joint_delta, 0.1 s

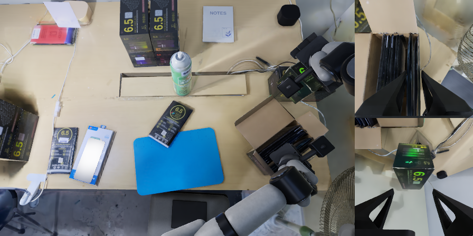R joints -70 42 -75 -74 -43 0 -64, 580 -307 246, 35 -43 -83, 78 63 0, 90. L joints 12 -27 -56 -77 -17 64 2, 358 -295 82, 35 -45 -82, -78 -62 1, 33. Camera 267 35 750, 29 5 -96, 6 -100 -4

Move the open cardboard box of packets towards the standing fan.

R500500500500500500500499 L499501501500500500499508
